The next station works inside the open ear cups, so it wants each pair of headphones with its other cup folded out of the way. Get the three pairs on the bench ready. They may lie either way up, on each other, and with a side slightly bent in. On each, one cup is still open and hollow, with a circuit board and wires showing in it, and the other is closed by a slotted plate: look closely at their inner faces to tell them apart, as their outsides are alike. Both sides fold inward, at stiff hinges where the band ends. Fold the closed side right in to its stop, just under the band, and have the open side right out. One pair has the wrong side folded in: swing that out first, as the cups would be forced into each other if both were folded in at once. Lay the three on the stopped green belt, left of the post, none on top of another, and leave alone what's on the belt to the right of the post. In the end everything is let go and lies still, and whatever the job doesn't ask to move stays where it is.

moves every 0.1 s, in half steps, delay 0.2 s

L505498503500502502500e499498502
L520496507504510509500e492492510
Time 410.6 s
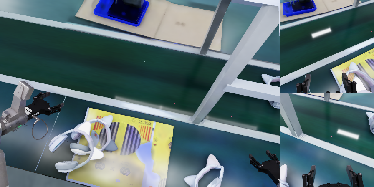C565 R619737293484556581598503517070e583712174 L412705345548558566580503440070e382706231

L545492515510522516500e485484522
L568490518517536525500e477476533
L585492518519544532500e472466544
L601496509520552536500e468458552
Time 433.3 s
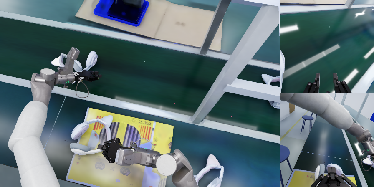C565 R455706297406523526522479595000e570729231 L444754399576554536560463429029e401685300

hold
hold
hold
hold
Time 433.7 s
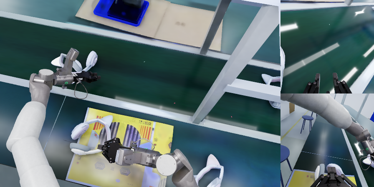C565 R455706297406523526522479595000e570729231 L443754398576554535559463428029e400684300

L510498498502506501500e505498503
L540492486510522508500e508492508
L581486469518542514500e512482515
L619480447525562518500e520472522
L634482420533580523500e523462525
L629488391533594525500e525452527
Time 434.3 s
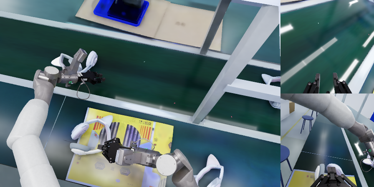C565 R455706297406523526522479595000e570729231 L453753393578557524545475414029e402682302

L606498366532604529500e528446528
L570508352531610531500e527440524
L527514347526610530500e526436520
L481518354520606530500e523434517
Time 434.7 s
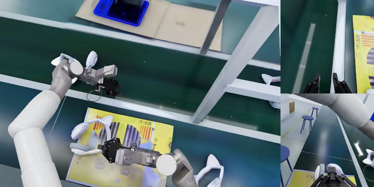C565 R455706297406523526522479595000e570729231 L475753370569571487481500402029e407673306

L444518370512600532500e521438511
L421512394508588531500e520444507
L416504422503572526500e516450504
L426498447499554521500e513462503
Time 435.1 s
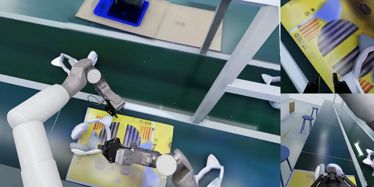C565 R455706297406523526522479595000e570729231 L469756342530586458419500441029e411661309

L454498473499532513500e508476500
L481498488501512506500e502488500
L495500497
hold
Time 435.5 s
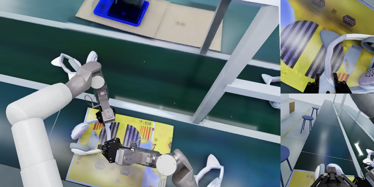C565 R455706297406523526522479595000e570729231 L457757332505588453405489470029e413654310

hold
hold
L499510494499500502517
L498522490497500505517
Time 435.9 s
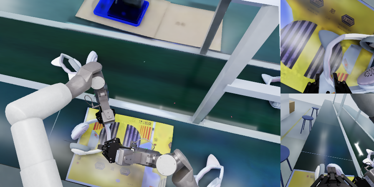C565 R455706297406523526522479595000e570729231 L457757332504588453405489471029e414654310

L498530486496500507512
L499526488497500505500
L498526486
L498526486
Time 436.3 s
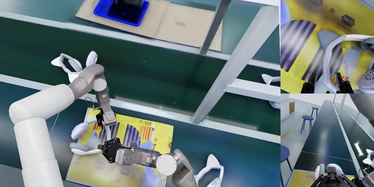C565 R455706297406523526522479595000e570729231 L457760331502588452405486471045e415656311

L499528482
L499528482
L499528480
L497524482e491524498
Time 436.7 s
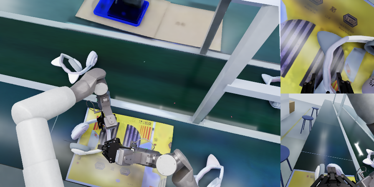C565 R455706297406523526522479595000e570729231 L457765328501588452405486471045e415658311

L498514490498500500460e491520498
L503504495498500500460
L504500499500500500466
L502500500500500500485
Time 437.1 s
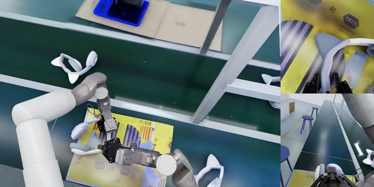C565 R455706297406523526522479595000e570729231 L456769326501587452405485471025e414660311

L502500500500500500487
L502500500500500500487
L502500500500500500487
L502476500
L502450500
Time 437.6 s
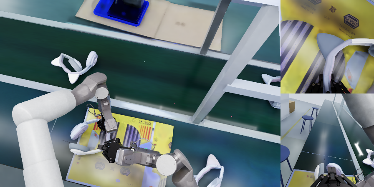C565 R455706297406523526522479595000e570729231 L456769326500587452406484471014e414660310

L501434504
L501434504
L501460504
L500486502
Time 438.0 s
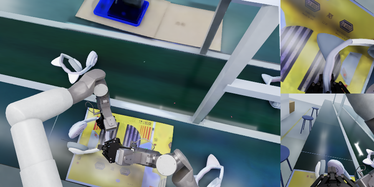C565 R455706297406523526522479595000e570729231 L456760325500587451406484471014e412656309

hold
hold
hold
hold
